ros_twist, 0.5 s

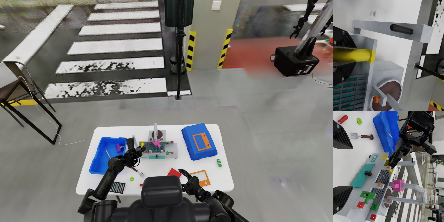R 276 -91 205, 70 62 -35, 67 -74 1, 64. L 536 159 110, 69 -20 -70, -2 -97 26, 24. Camera -77 -35 1304, 64 -1 -77, -5 -100 -2

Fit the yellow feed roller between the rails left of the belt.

right_twist: {linear: {x: 0.000, y: 0.000, z: 0.000}, angular: {x: 0.00, y: 0.00, z: 0.00}}
right_gripper: {position: 0.063}
left_twist: {linear: {x: -0.008, y: 0.002, z: -0.002}, angular: {x: -0.01, y: -0.06, z: 0.00}}
left_gripper: {position: 0.000}
